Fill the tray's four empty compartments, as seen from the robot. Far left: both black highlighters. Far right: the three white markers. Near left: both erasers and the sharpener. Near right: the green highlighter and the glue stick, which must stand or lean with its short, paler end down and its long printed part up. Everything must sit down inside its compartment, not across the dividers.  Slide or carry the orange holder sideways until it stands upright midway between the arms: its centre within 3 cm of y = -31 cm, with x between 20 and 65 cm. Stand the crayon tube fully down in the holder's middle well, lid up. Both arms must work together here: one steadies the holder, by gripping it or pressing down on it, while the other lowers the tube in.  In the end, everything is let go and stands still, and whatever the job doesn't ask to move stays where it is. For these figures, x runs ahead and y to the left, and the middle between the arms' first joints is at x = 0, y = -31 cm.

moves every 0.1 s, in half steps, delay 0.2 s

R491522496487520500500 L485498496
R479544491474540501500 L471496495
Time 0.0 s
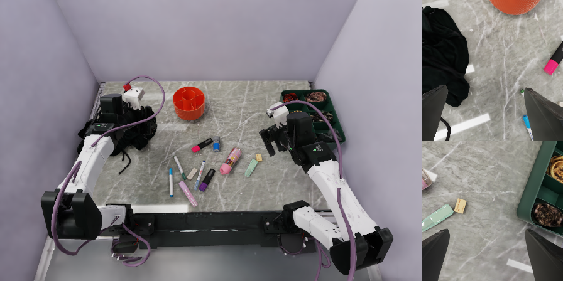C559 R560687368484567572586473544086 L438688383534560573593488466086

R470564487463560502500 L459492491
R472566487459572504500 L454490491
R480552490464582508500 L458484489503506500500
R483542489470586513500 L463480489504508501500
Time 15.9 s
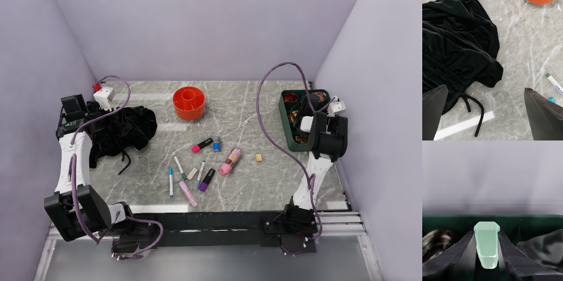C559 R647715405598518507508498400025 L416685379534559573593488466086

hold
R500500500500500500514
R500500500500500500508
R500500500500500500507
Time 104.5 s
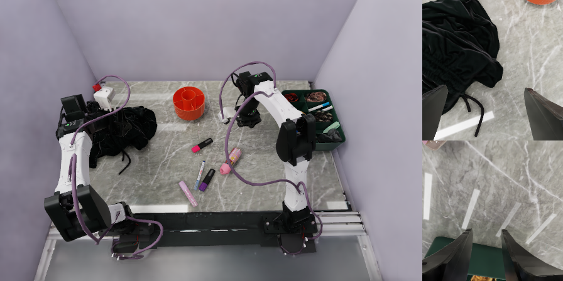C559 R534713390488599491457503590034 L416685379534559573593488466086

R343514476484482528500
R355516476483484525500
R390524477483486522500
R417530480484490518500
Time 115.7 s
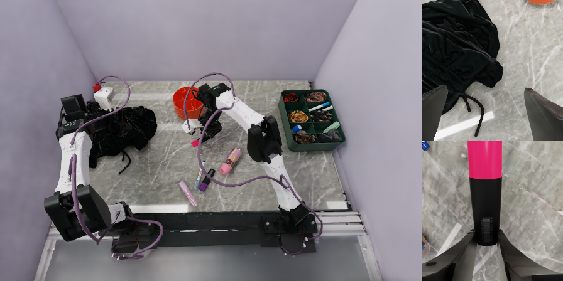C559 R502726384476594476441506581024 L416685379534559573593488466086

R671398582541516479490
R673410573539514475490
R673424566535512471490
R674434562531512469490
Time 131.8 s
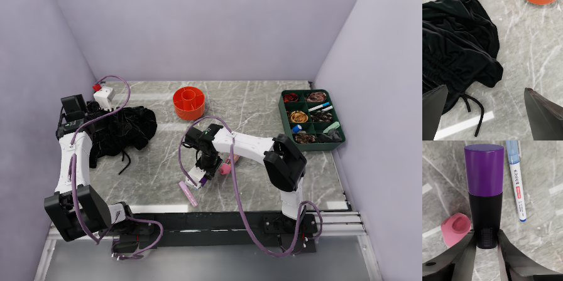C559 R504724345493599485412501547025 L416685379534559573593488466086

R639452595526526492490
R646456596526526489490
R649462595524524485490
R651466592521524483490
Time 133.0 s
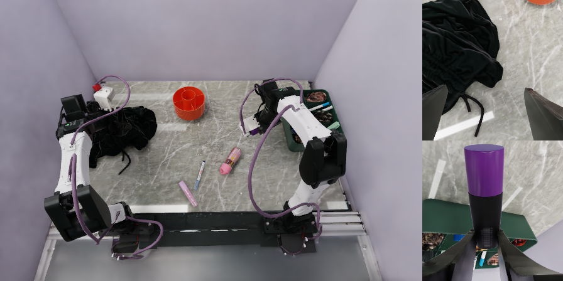C559 R565704392500598521450482585025 L416685379534559573593488466086

R647492607517530475490
R649490611518530476490
R648490610518530473490
R648490610517532475490
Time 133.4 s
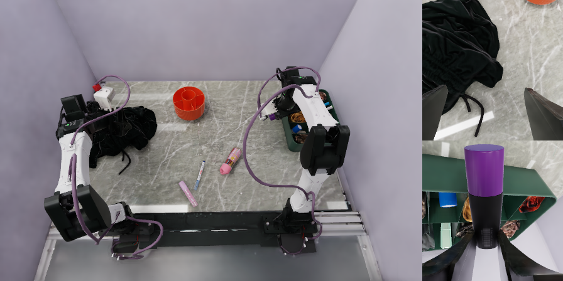C559 R587703407511596526465479591025 L416685379534559573593488466086

R630498594512528474490
R615502577510524477490
R583522550502516481490
R561538536498508486490
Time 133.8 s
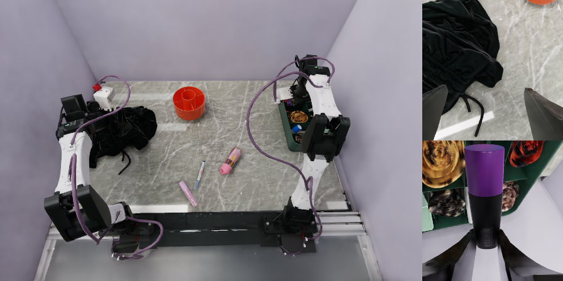C559 R608702424523592532478473594025 L416685379534559573593488466086

R538556519496504489490
R526568515497500490490
R512574514500500490490
R501582508498500489490
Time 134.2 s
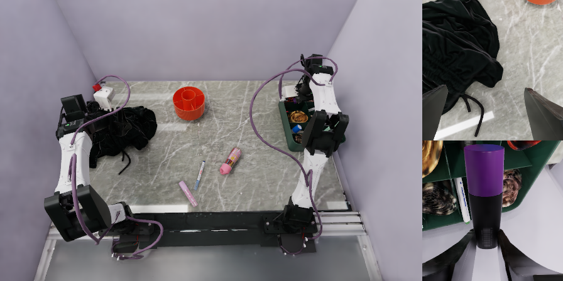C559 R614707427526592531481473594025 L416685379534559573593488466086

R493572510500500490490
R486558512503498490490
R482544514506498489490
R480536513504500491490
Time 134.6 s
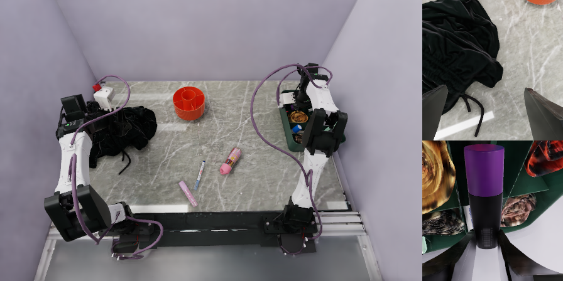C559 R613719426526592529481475595025 L416685379534559573593488466086

R484526511504500491490
R487520510504502491490
R494518505503502490490
R496514502500502490490
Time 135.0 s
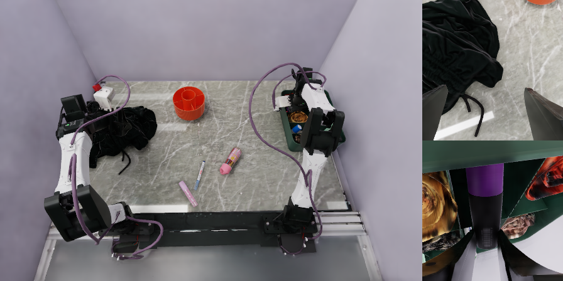C559 R610723427525592531480474594025 L416685379534559573593488466086

R499510502500502490490
R499508502500502490490
R500508500500502490490
R500508500499502492490
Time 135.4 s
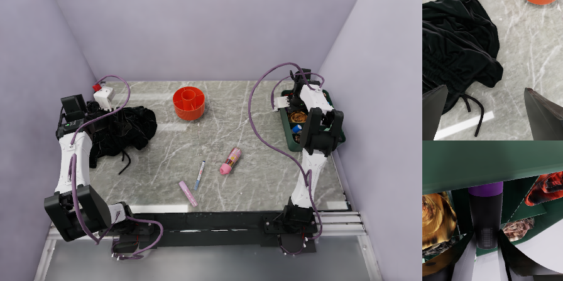C559 R610724427526591531480473594025 L416685379534559573593488466086

R498508499499500492490
R500504500
R503506500
hold
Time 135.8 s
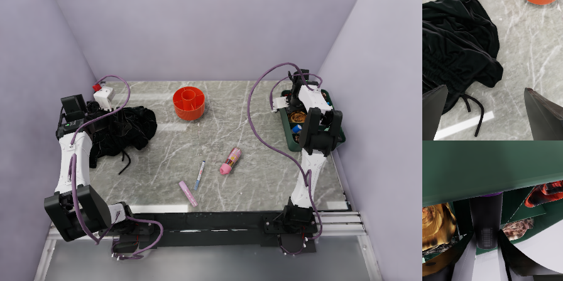C559 R609724427529590531479474594025 L416685379534559573593488466086

hold
hold
hold
hold
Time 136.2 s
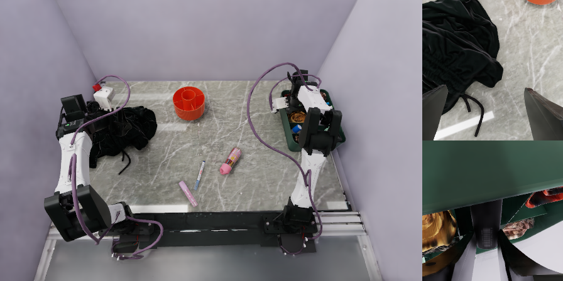C559 R610724427530590531479474594025 L416685379534559573593488466086

R500502500499500502514
R500504500499500502512
R500502500499500502511
hold
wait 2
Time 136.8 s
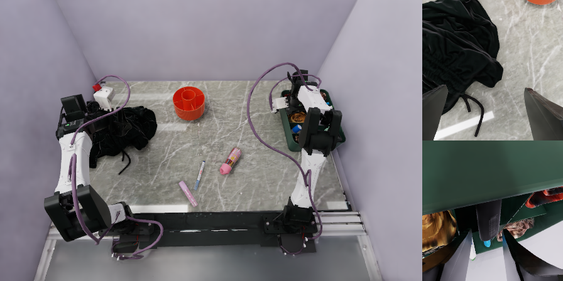C559 R610724427530590531479474594036 L416685379534559573593488466086

hold
hold
hold
hold
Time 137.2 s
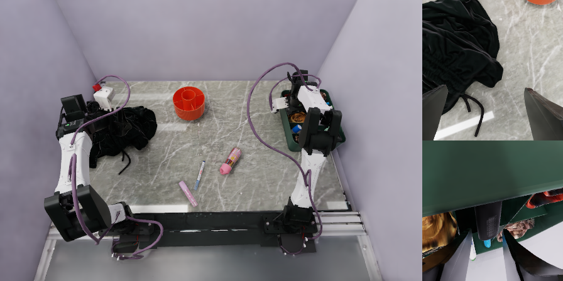C559 R610725427530590531479475595036 L416685379534559573593488466086

R500496503
R500496503
R500496503
R500496503
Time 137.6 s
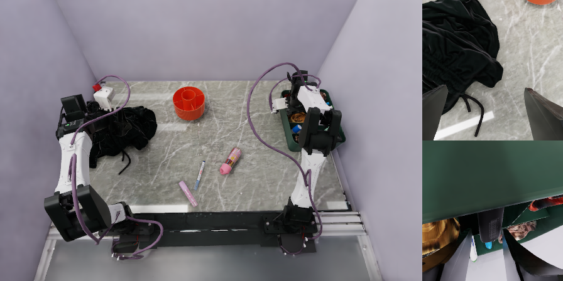C559 R610725427530590530479475595036 L416685379534559573593488466086

R500496503
hold
hold
hold
hold
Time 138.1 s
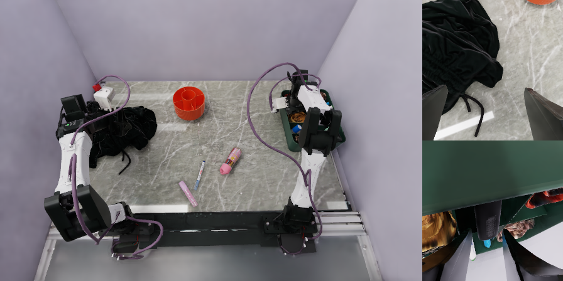C559 R610725427530590531479475595036 L416685379534559573593488466086

R489472492499506502500
R478444483498510503500
R435436456494528511500
R393440429491544516500
R357456401489558522500
R344456384487566523500
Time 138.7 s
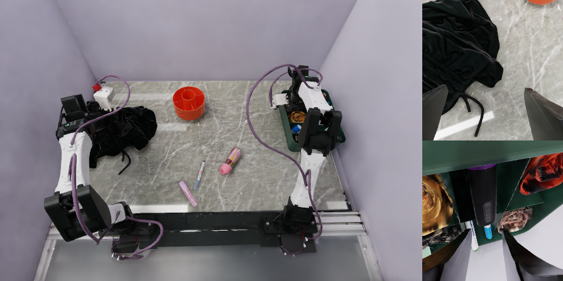C559 R604719425528592526489476596036 L416685379534559573593488466086

R352450375493574522500
R362442375497580523500
R363442376503584525500
R359448378507584528500
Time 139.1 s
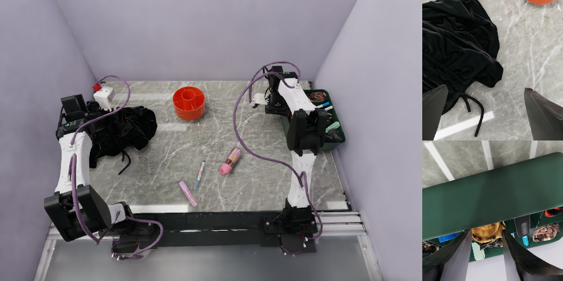C559 R579718411524596511518484597036 L416685379534559573593488466086

R354458379507584530500
R352472375507584530500
R352486370507584530500
R353496373508586529500
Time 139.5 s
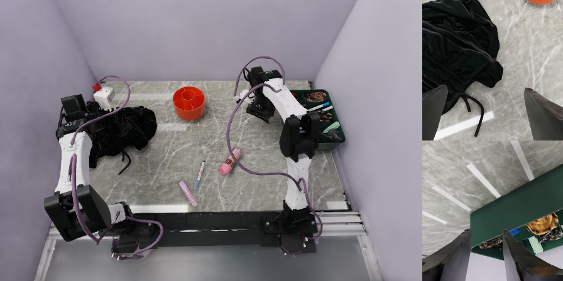C559 R556712399516598508553484583036 L416685379534559573593488466086

R352498380513586530500
R349500391518586529500
R350504396524588528500
R349508401525588527500
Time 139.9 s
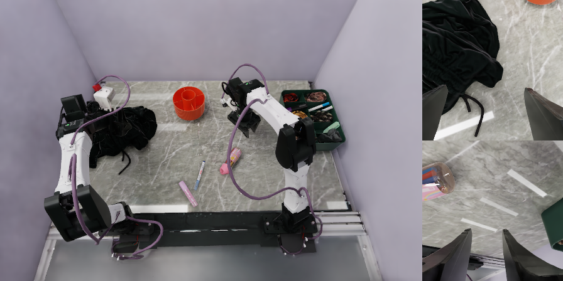C559 R533712381508599507580490559036 L416685379534559573593488466086

R350512404529590525500
R355514410531590521500
R370516419532588517500
R383520429534586515500
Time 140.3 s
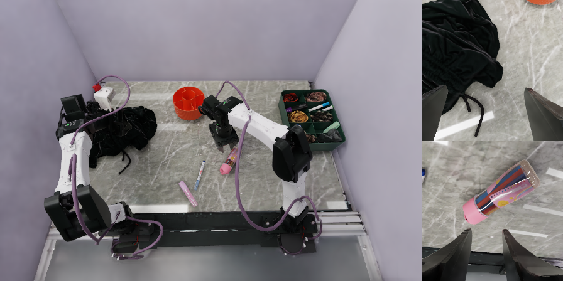C559 R509715365502599514596495527036 L416685379534559573593488466086

R415532450530576510500
R437548470526566505500
R468554493523554500500
R486552505521544499500
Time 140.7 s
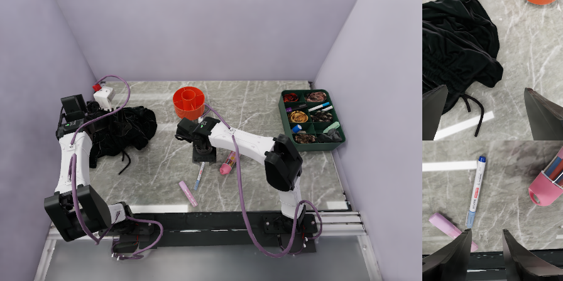C559 R493718354502597524600500495036 L416685379534559573593488466086

R500532510518528499500
R508522509514518498500
R512516504511508496500
R513514502508504493500
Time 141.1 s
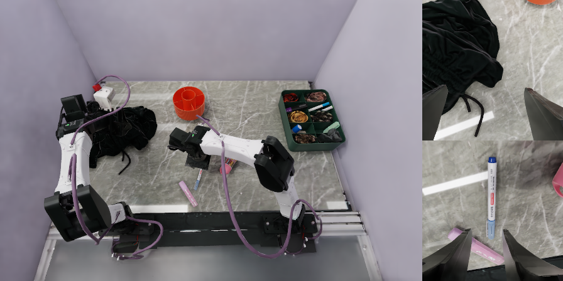C559 R490722355504596529598502478036 L416685379534559573593488466086

R516512499509502492500
R516512499507500490500
R514510498506500492500
R508504499504500495500
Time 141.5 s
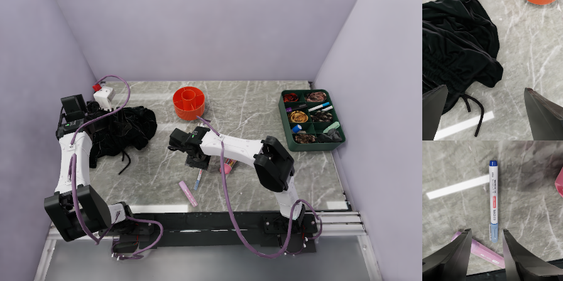C559 R491723355506595531597502476036 L416685379534559573593488466086

R506502502
hold
hold
hold
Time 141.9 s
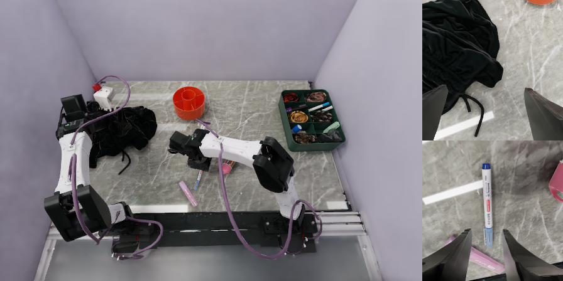C559 R492724355508594532597500476036 L416685379534559573593488466086

hold
R505508516
R510516533
R512534537
R512546537499498502500
R509546524
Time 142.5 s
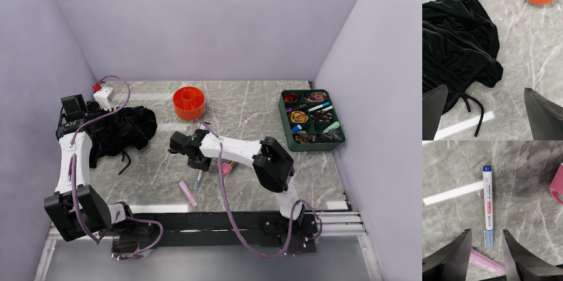C559 R492725357507594533597501476036 L416685379534559573593488466086

R501544516
R494536508
R492534507
R496528505
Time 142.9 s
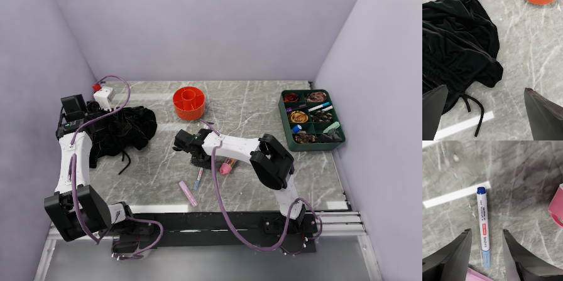C559 R494731360507594533597501475036 L416685379534559573593488466086

R498526503
R498524503
R497524500
R496526499
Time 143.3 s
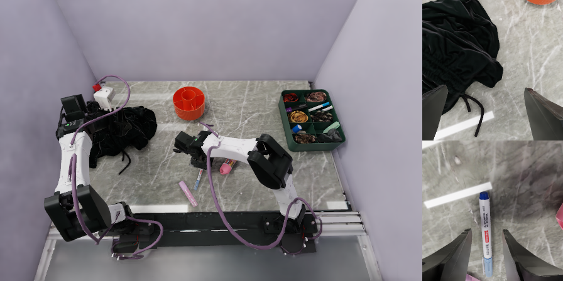C559 R493734361507594534597502476036 L416685379534559573593488466086

R497528498
R497522498
R498518496
R497512498
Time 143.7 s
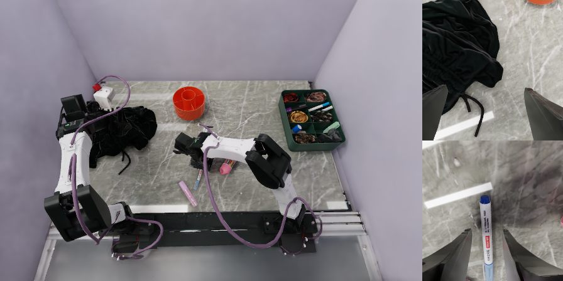C559 R493736361507594534597502476036 L416685379534559573593488466086

R498510496
R498510496
R498510496
R498508496
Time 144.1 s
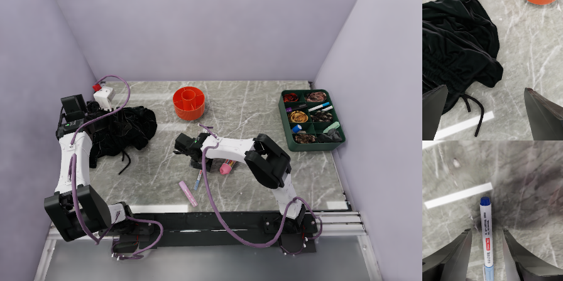C559 R493737361507594534597502476036 L416685379534559573593488466086

R498506496
R498502496
hold
hold
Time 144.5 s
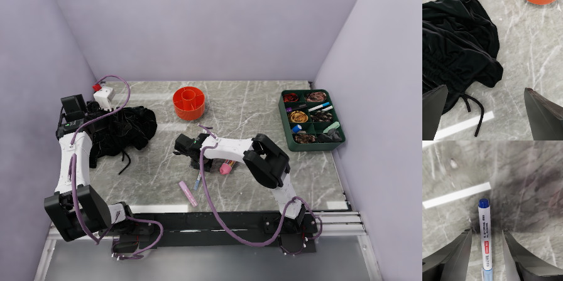C559 R493738361507594533597501476036 L416685379534559573593488466086

hold
hold
R500498500502500501463
R500498500502502501463
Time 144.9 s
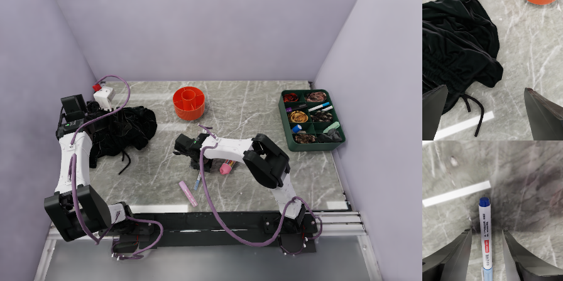C559 R493738360507594532597501477036 L416685379534559573593488466086

R500498500502502501478
R500498500502502501490
R502498501502500501490
R502498501502500501490
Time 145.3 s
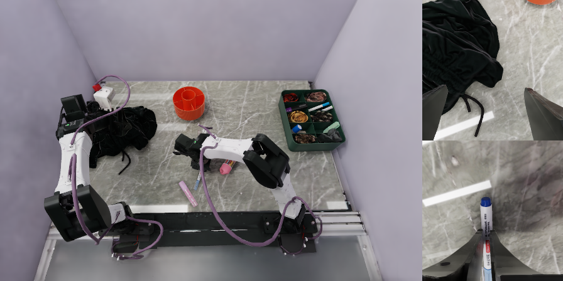C559 R493738360506594532597501477010 L416685379534559573593488466086

R502478501
R500458500
R500424500
R499390502
R492392507
R490410507505500506490
